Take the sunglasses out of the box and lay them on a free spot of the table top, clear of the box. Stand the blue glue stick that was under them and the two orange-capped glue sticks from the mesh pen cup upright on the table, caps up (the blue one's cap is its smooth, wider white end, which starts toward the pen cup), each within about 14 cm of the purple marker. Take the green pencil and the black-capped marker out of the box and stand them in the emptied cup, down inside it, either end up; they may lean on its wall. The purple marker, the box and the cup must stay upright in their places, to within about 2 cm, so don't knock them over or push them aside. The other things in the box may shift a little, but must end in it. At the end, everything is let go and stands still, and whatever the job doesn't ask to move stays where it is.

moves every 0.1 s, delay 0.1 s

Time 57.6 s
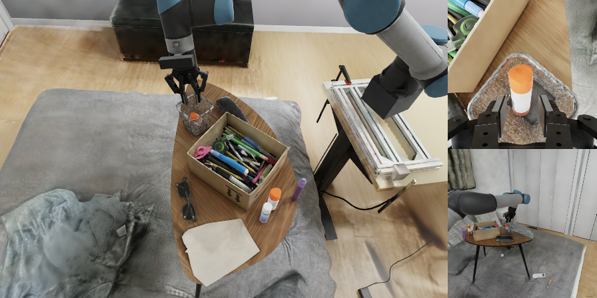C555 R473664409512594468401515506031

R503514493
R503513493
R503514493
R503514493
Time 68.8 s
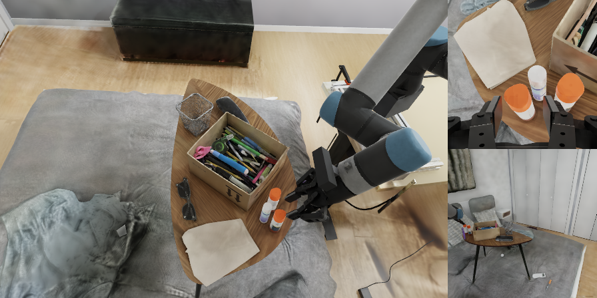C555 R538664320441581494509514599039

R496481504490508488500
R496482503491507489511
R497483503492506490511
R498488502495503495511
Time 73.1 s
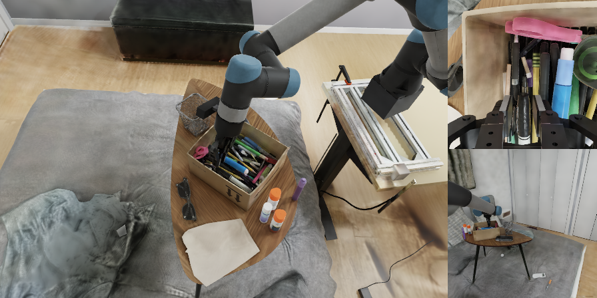C555 R494677360479594473553534577021

R498511497
R498508498
R498507498
R498506498
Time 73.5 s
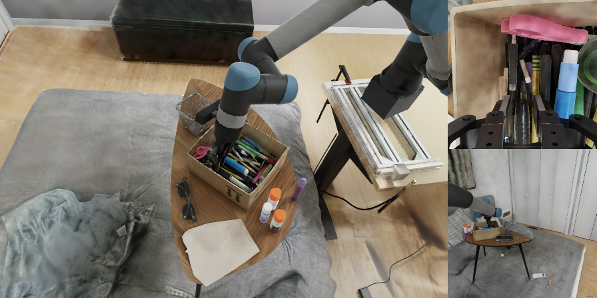C555 R493681360479594474553534578021

R499504499
hold
hold
hold
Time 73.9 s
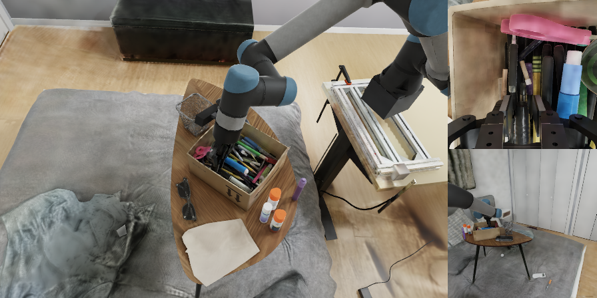C555 R492682359479594474553534578021

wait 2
R500501500500500500479
R500501500500500500479
R500501500500500500480
R500501500500500500487
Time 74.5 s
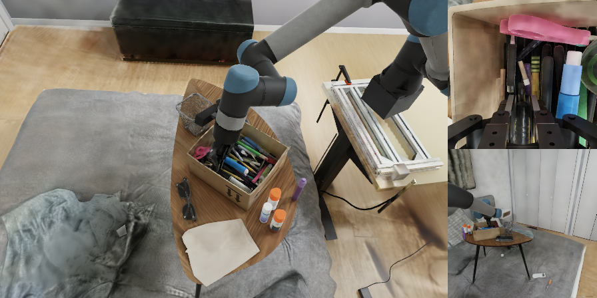C555 R492682359479594474553534578013

R499495501500500500487
R498489501500500500487
R497484502
R496481502
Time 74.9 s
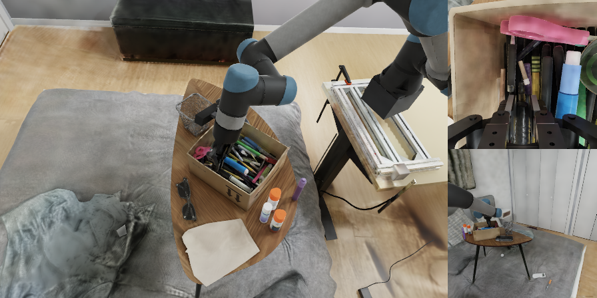C555 R492681359479594474553533578013

R495479504499498503490
R495478504499497505490
R494477505499496507490
R495477505499495508490
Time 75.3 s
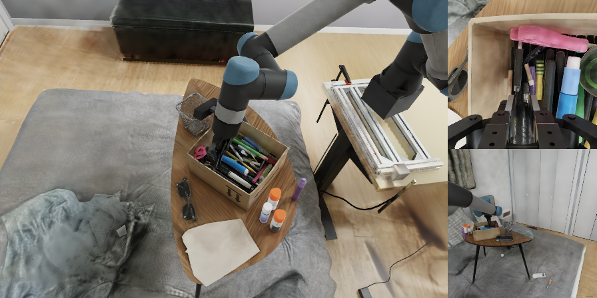C555 R491676360477594473551535579013

R495477506499494509490
R495478506498494509490
R495478506498495509490
R496478506498495508490
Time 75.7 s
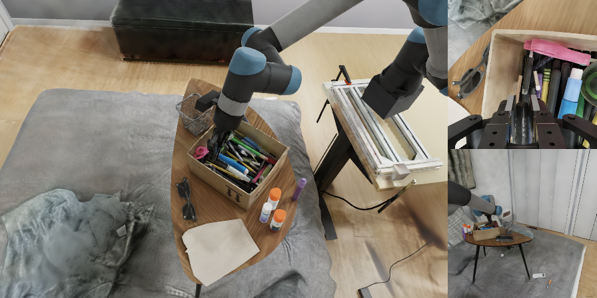C555 R490670362470591470541540582013

R496478506499494508490
R496478506499494508490
R496479506499494509490
R496479505499495509490
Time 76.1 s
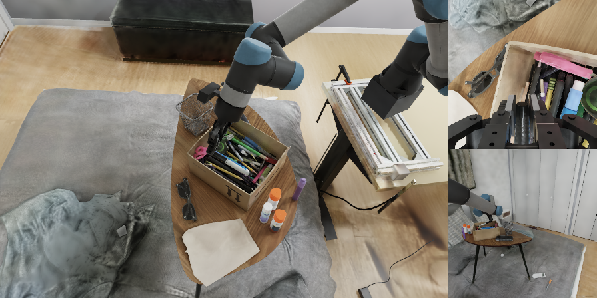C555 R489665364464587467531545584013

R497484503499496506490
R498489502499498503490
R500493501
R500494501
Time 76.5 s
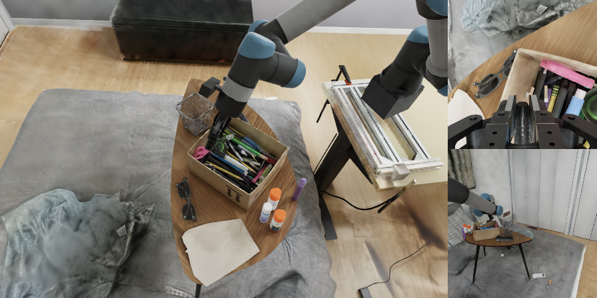C555 R488662365460585465525547585013

R500493501
R499493501
R500495501
hold
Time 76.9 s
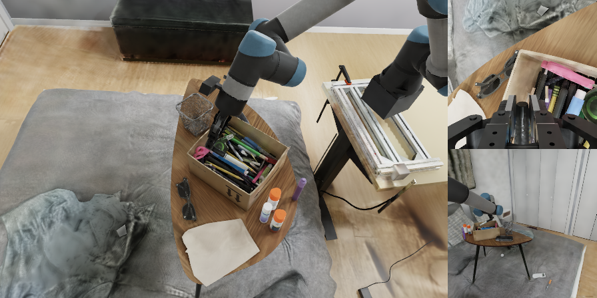C555 R488661365460584465525547585013

hold
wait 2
R495496505500499501490
R483486520499496504490
R467472541497492508490
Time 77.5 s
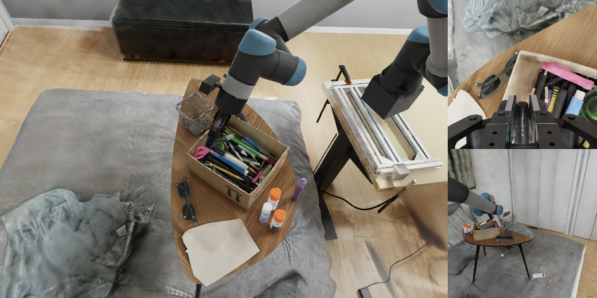C555 R487660366460584464524548585013

R455459562496488513490
R451450576496486517490
R454446583498486520490
R461447581499488521490
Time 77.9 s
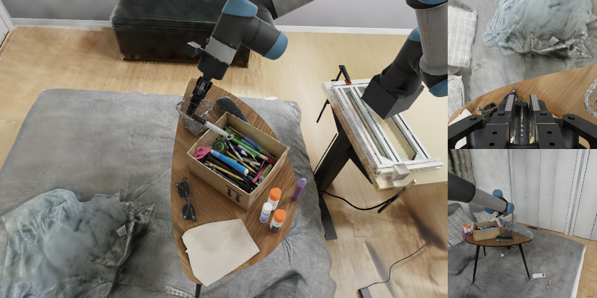C555 R472646388453575454503553584013

R471455569500490518490
R482469546500494512490
R491484521500497506490
R497494505
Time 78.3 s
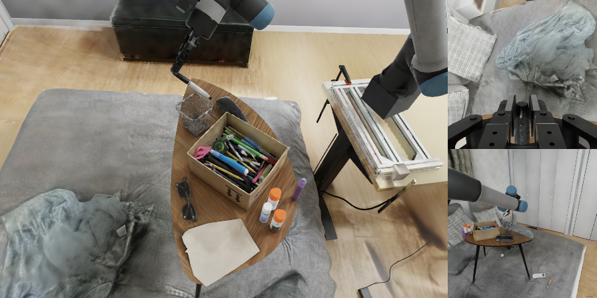C555 R463632410445565448484553583013

R499498500
hold
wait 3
R499505500500497504490
R499511500500494507490
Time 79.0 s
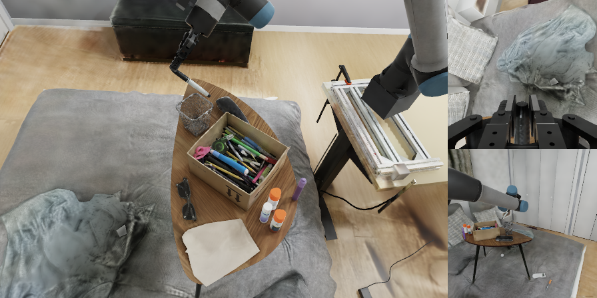C555 R462631411444564448482552583013

R500516500499492510490
R500519499499492510490
R500520500499492510490
R500522500499492510490
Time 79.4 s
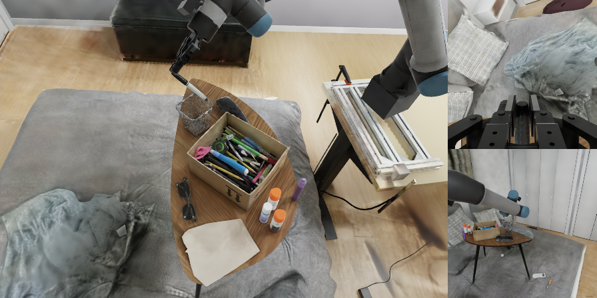C555 R462635411441556442468550581013

R501522500498492510490
R501522500498492510490
R500522500499492509490
R500522500499492509490
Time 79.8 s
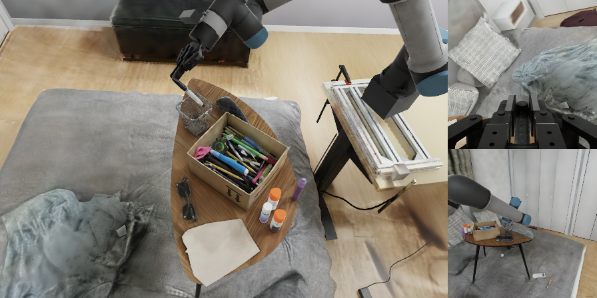C555 R462640411440547435453546576013

R501522500499492509490
R501521500499492510490
R501522500499492510490
R500522500499492510490
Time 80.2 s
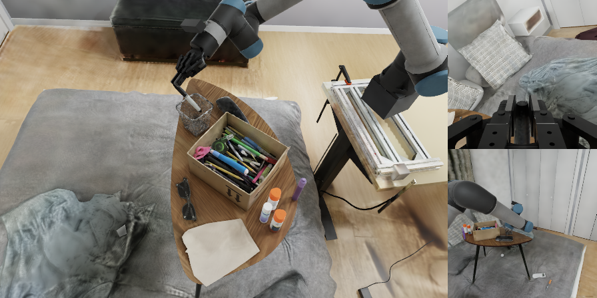C555 R462646410442539429440540570013

R500521500498492510490
R500520501498492510490
R500520501498492510490
R500519501499492510490
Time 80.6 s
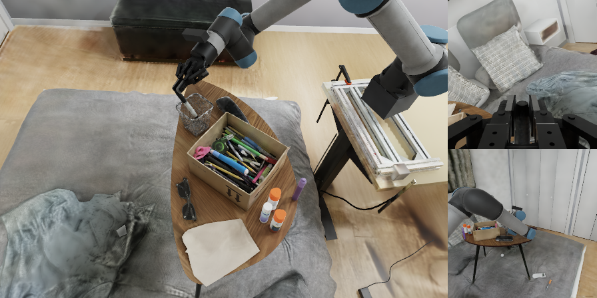C555 R462652410445529422429532563013

R499519500499494509490
R500518500499495507490
R499516500500497504490
R500514501
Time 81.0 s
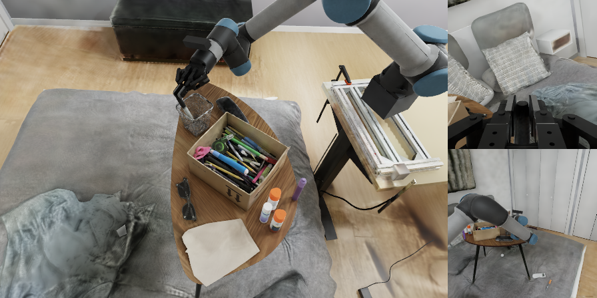C555 R462657410448523418421525557013

R499512501
R500512501
R500509500
R500506500
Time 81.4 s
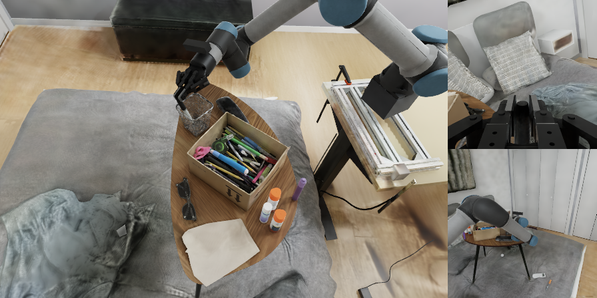C555 R462660410449523417420523556013

R500505500500500499518
R500505500500500499518
R500505500500500499518
R500504500499500499510
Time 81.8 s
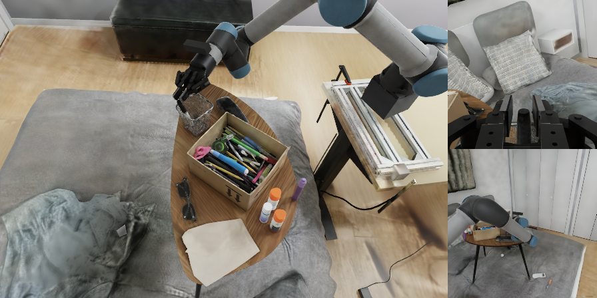C555 R462660410449523417420524556025

R500503500
R500502500
R502499505
R505496509
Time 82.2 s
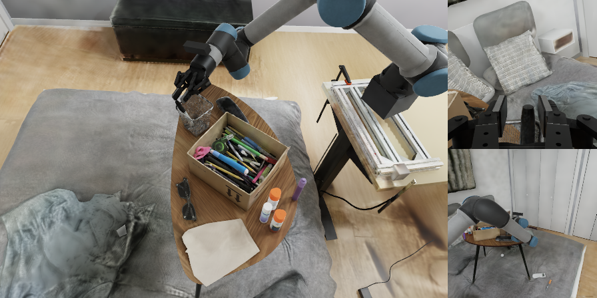C555 R462661410449522417421525556030

R507493512
R508490511
R507489510501502499500
R507488509502503498500
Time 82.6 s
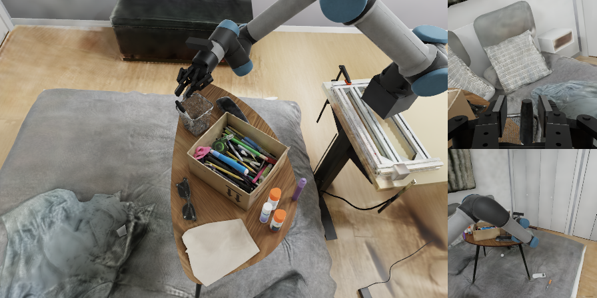C555 R465660414449523417421525556030

R506486505503507495500
R505484501504510492500
R504483498505513490500
R504483497506513489500
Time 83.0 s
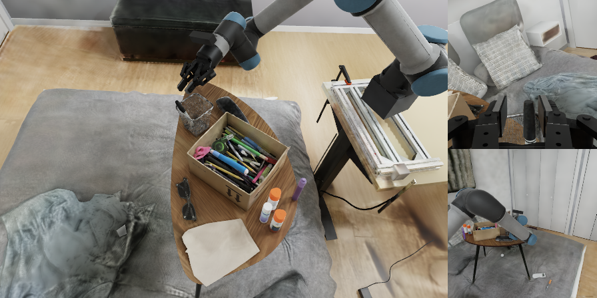C555 R466656416443530423428528564030

R505483496506513489500
R505483496506513489500
R505483496506513489500
R505483496506513489500
